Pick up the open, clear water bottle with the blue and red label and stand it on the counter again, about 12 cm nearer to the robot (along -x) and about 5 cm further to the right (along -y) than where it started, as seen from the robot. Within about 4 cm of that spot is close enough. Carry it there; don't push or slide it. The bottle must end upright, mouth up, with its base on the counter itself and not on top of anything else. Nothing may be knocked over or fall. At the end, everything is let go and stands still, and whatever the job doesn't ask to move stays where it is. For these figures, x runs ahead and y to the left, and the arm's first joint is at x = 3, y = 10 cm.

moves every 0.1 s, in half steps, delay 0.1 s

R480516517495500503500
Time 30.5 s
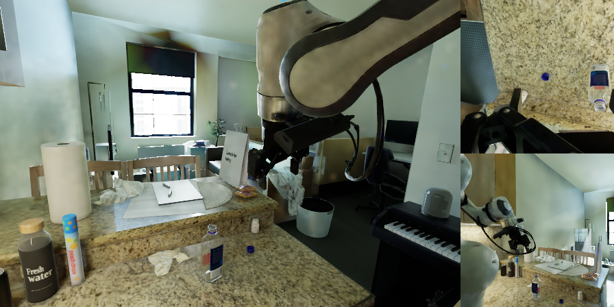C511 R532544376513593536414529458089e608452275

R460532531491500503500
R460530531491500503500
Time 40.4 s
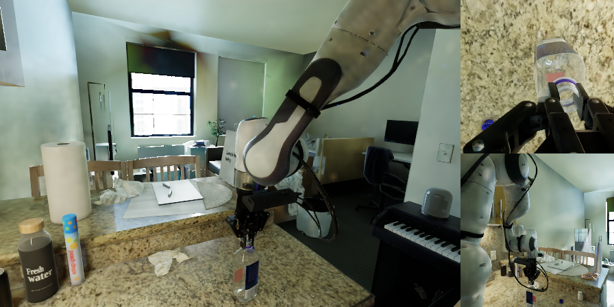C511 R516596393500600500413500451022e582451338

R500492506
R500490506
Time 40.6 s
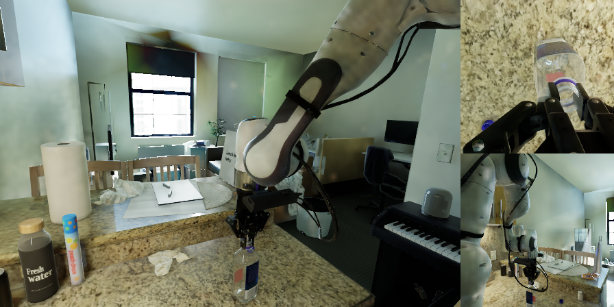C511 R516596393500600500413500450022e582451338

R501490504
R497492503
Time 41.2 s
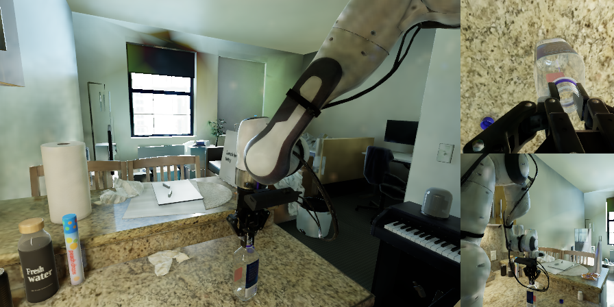C511 R517596394499600500414500449022e582451338

hold
hold
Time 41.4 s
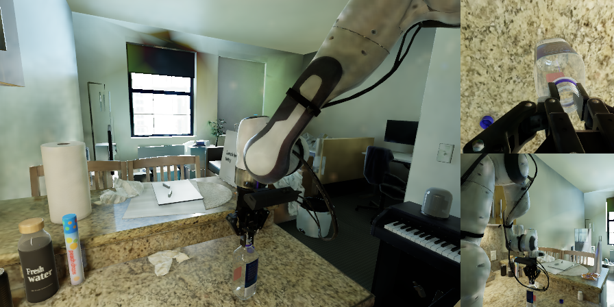C511 R516595394499600500414499449022e583451338

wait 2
R503506499
R503512499
R503516499
R503522499
R503526499
R502526501
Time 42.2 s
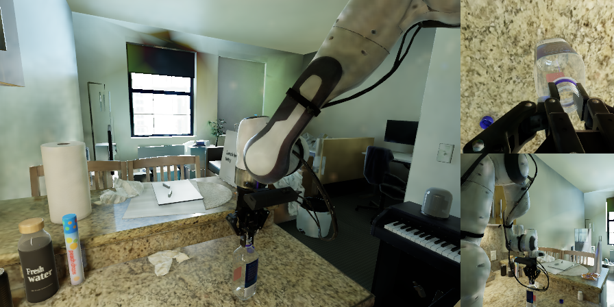C511 R516595393499600500414499449022e583451338

R501522503
R501518504
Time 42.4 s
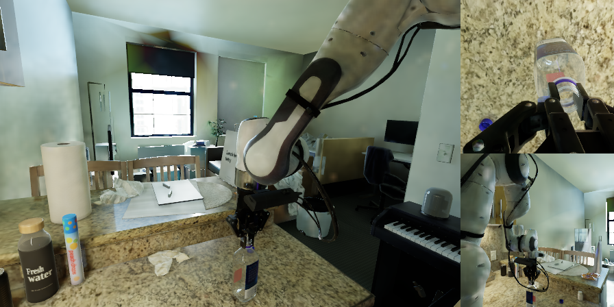C511 R516596393499600499414499449022e582451338

R501516504
R498516506
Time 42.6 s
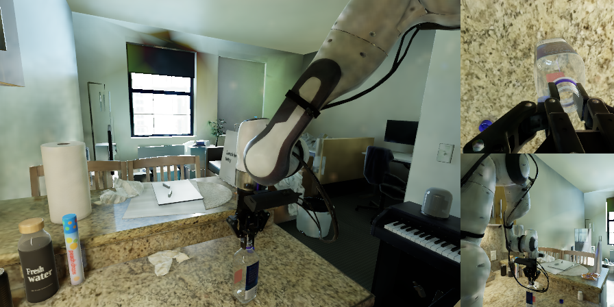C511 R516596393499600499414499449022e582452339

R498516506
R496514505
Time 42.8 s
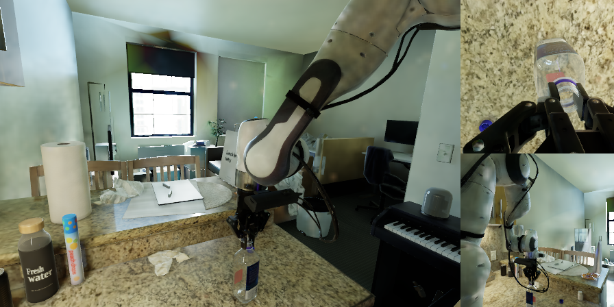C511 R517597393500600499414499448022e582452339

R494510504
R491506501
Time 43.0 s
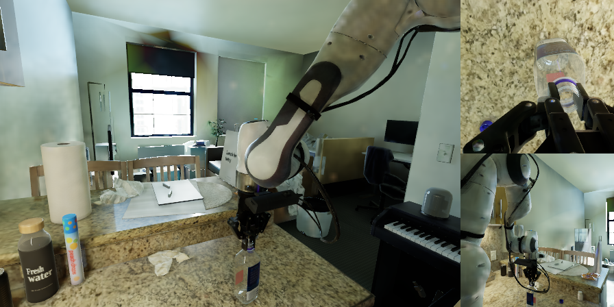C511 R517598393500600499415500448022e582452340

R500500500500500500490
R500500500
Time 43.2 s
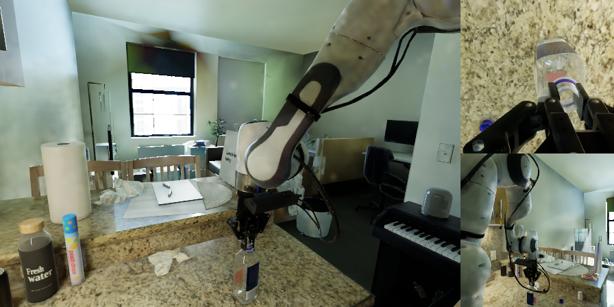C511 R517598394500600500414500448022e582452340

hold
hold
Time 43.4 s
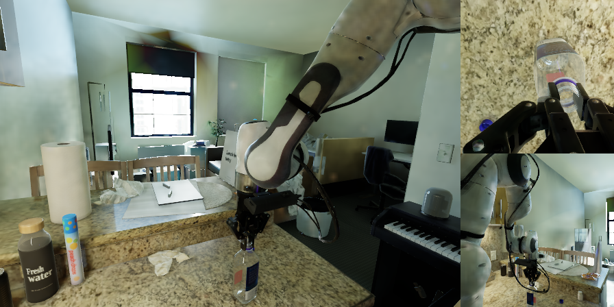C511 R517598394500600500414500448022e582452340

R503500499500500500532
R503500499500500500532
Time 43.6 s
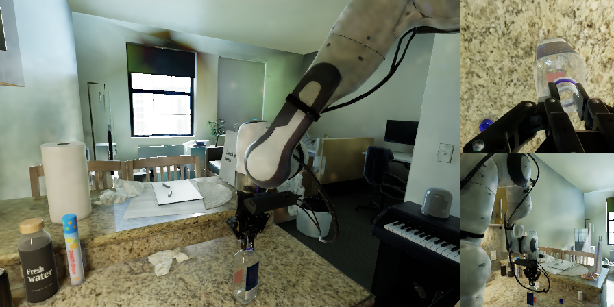C511 R517598394500600500414500448022e582452340

R503500499500500500531
R503500499500500500522
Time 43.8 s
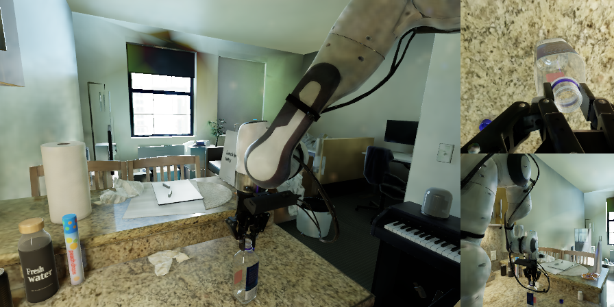C511 R517598394500600500414500448032e582452340

R502498501500500500512
hold
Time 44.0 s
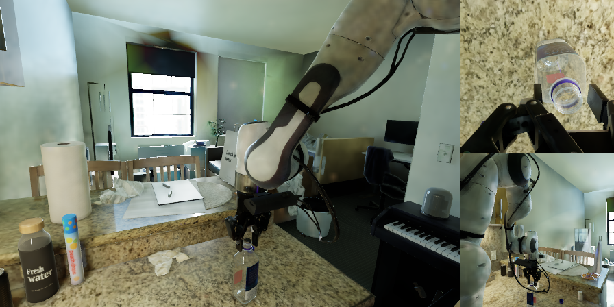C511 R517598394500600500414500448052e582452340

hold
hold
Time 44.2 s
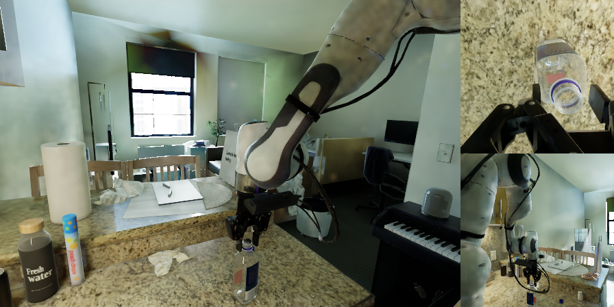C511 R517598394500600500414500448054e582452340

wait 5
R503456497500500500535
R504416495500500500535
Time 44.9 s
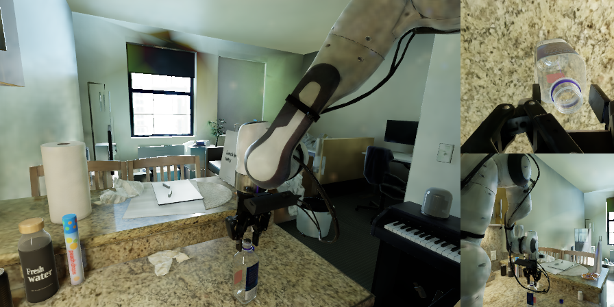C511 R517598394500600500414500449055e582452340

R512380483500498500532
R522358471501498498522
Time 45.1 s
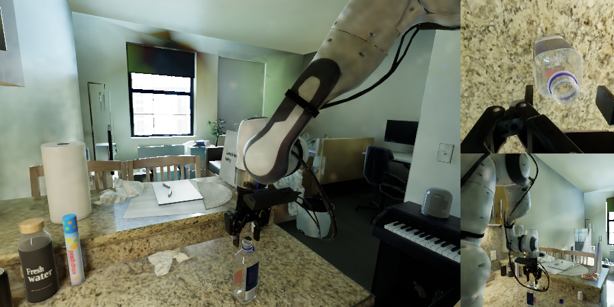C511 R516594394498600500414498449071e583451337

R528380465501496496512
R531412462499496496500
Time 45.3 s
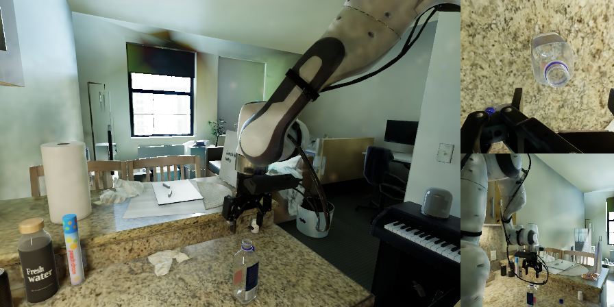C511 R515584394498600500414498449088e585448329

R532456466
R526486473
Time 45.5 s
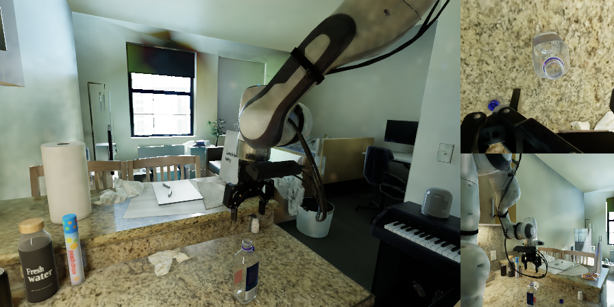C511 R517576393498600501414499449089e587446321

R520502477
R514506482
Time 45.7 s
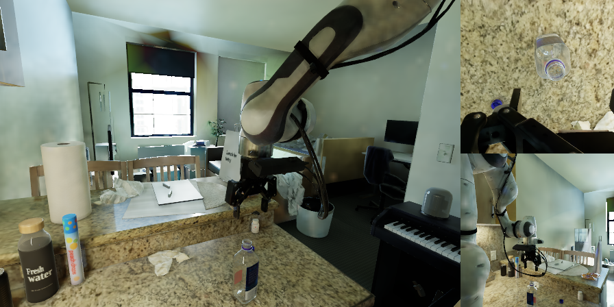C511 R518575392499600502414500449089e587446318

R512504483
R509502484
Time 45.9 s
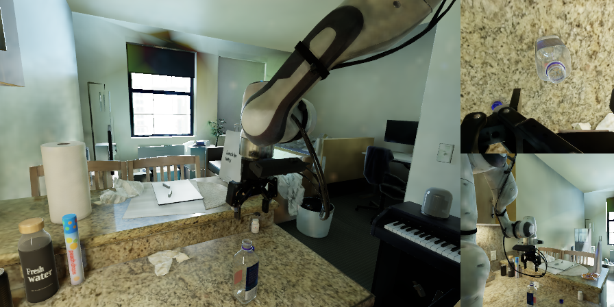C511 R518575391499600502414500449089e587446318

R508500488
R507498492
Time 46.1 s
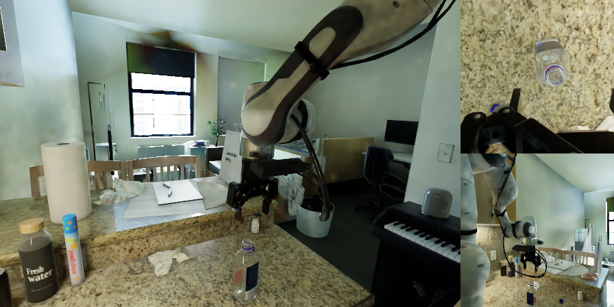C511 R519576390499600500414499448089e587446318

R506498496
R503498499
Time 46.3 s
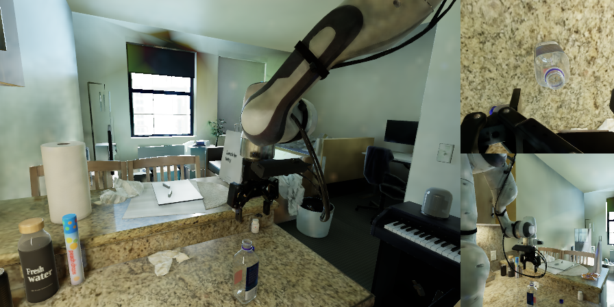C511 R519576390499600499415499448089e587445317

hold
hold
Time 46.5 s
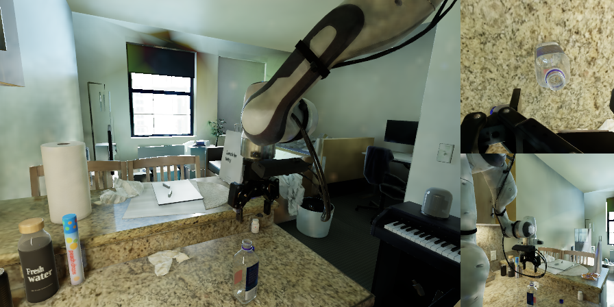C511 R519575389500600499415499448089e587445317

hold
hold
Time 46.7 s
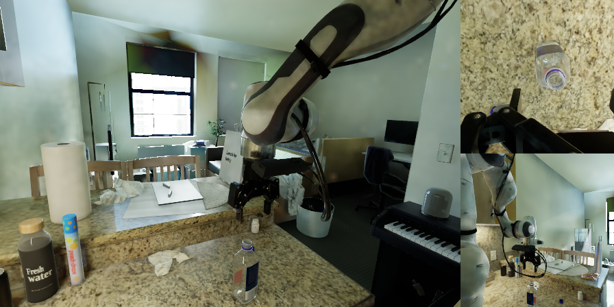C511 R519575389500600499415499448089e587445317

hold
hold
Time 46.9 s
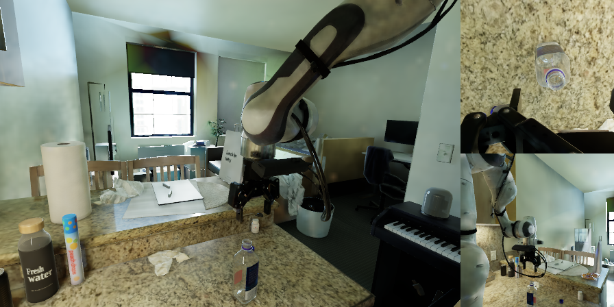C511 R519575389500600499415499448089e587445317

hold
hold
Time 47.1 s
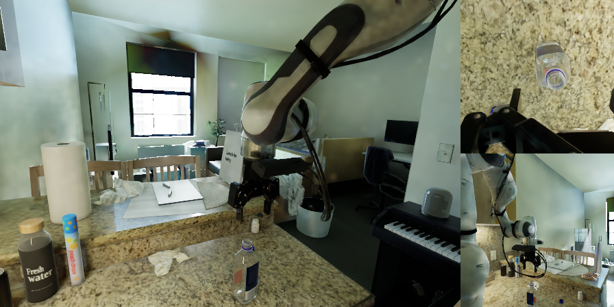C511 R519575389500600499415499448089e587445317

hold
hold
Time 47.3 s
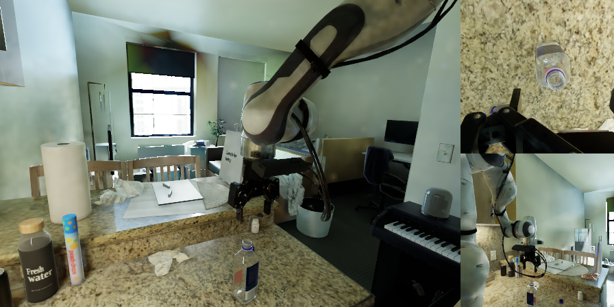C511 R519575389500600499415499448089e587445317

hold
hold
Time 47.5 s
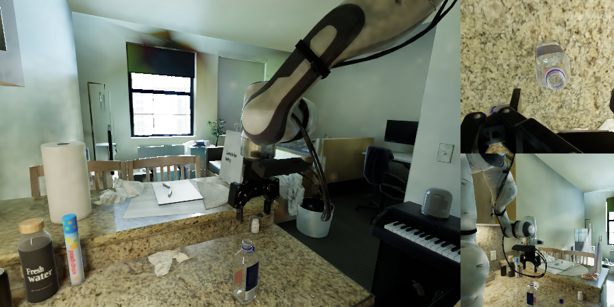C511 R519575389500600499415499448089e587445317

hold
hold
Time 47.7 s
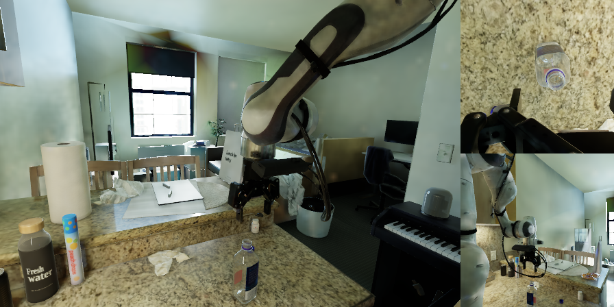C511 R519575389500600499415499448089e587445317

done
